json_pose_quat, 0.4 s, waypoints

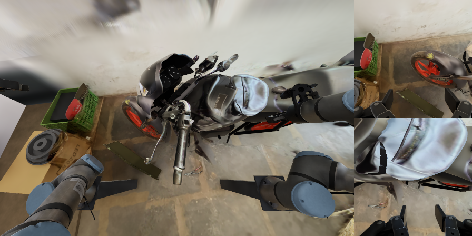R 325 -463 1063, 34 -6 -94, 25 -96 15, 53. L 374 588 1234, 50 2 -86, 2 -100 -1, 87. Camera 80 -19 1567, 44 2 -90, 0 -100 -2
{"right": {"position": [0.325, -0.463, 1.063], "rotation": [0.054, 0.975, 0.136, 0.164], "gripper": 0.053}, "left": {"position": [0.374, 0.588, 1.234], "rotation": [0.009, -0.966, -0.007, -0.260], "gripper": 0.087}}

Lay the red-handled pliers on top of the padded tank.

{"right": {"position": [0.261, -0.366, 0.903], "rotation": [0.121, 0.953, 0.255, 0.112], "gripper": 0.052}, "left": {"gripper": 0.088}}
